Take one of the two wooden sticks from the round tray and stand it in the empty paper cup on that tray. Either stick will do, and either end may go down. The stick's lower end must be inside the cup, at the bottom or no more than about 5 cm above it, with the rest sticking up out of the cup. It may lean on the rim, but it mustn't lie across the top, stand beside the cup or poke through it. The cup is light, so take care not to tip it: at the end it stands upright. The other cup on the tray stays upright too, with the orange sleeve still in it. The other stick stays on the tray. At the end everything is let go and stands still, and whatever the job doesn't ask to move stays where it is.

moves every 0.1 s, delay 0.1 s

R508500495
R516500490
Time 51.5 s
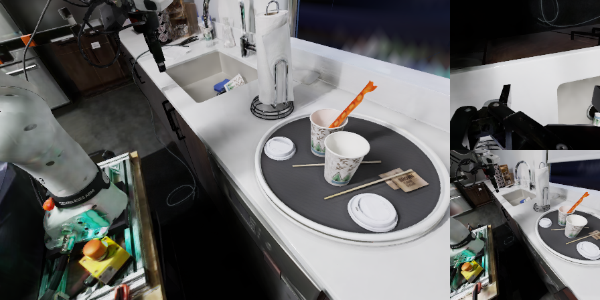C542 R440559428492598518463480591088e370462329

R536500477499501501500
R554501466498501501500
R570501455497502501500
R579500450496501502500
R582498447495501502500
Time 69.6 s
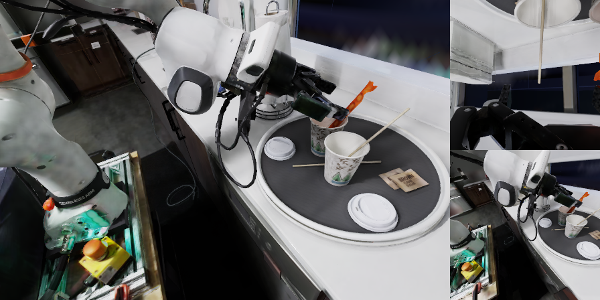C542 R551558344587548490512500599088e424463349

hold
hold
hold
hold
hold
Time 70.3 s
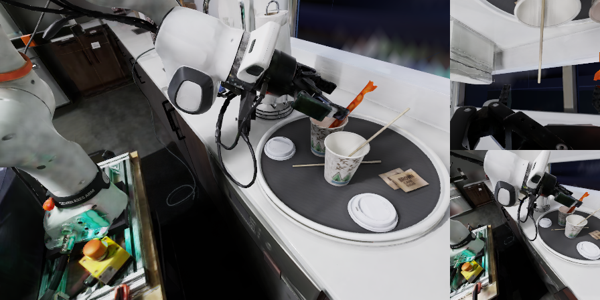C542 R551558344587548490512500599088e424463349

done
